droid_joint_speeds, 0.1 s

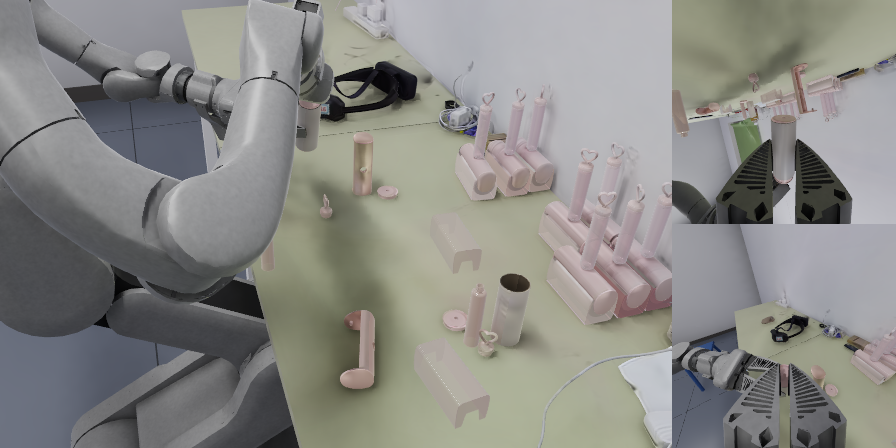R joints -52 -39 -46 -130 73 -55 -14, 444 168 231, 34 78 -52, 87 -47 -14, 14. L joints 114 61 14 -91 142 45 25, 442 197 156, 69 -72 -5, 71 67 21, 41. Camera 161 -839 677, 26 78 -57, 95 -31 0

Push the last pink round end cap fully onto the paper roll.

[0.00, 0.01, -0.04, 0.03, -0.05, 0.02, 0.03, 0.87, 0.00, 0.00, 0.00, 0.00, 0.00, 0.00, 0.00, 0.79]
